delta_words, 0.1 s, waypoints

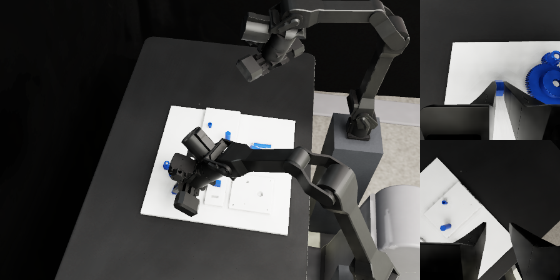R 147 895 945, -19 94 28, 81 -2 59, 28. L -85 1062 672, -62 77 11, 18 0 98, 7. Camera 1096, 0 79 62, 100 0 0

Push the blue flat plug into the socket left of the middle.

R down 1 tipaway 0 close 1 L up 7 tipnear 1 close 7
